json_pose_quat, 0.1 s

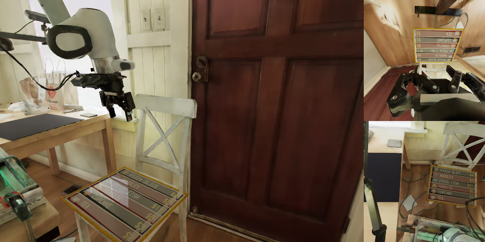R 367 -152 142, 17 1 -99, -5 100 0, 88. Camera -20 -708 325, 77 57 -29, 59 -81 -1
{"arm": {"position": [0.367, -0.152, 0.142], "rotation": [0.086, -0.026, 0.996, 0.001], "gripper": 0.088}}

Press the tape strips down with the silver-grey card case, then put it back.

{"arm": {"position": [0.406, -0.135, 0.139], "rotation": [0.073, -0.096, 0.993, -0.011]}}
